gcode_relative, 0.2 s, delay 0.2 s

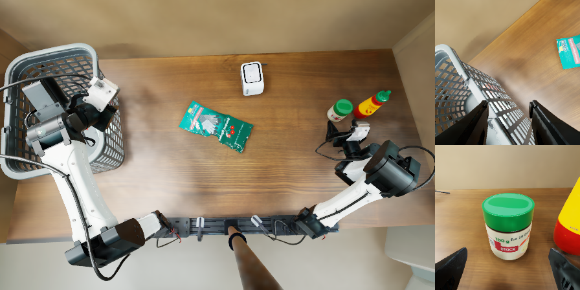R 386 -470 46, 98 3 -19, 3 -100 -1, 98. L 362 361 313, 69 -8 -72, -48 -79 -38, 45. Camera 43 34 905, 29 1 -96, -2 -100 -2

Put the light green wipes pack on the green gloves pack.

T2 G91 G1 X-1.9 Y23.9 Z8.2 A-1.9 B2.4 C4.6 S45.3
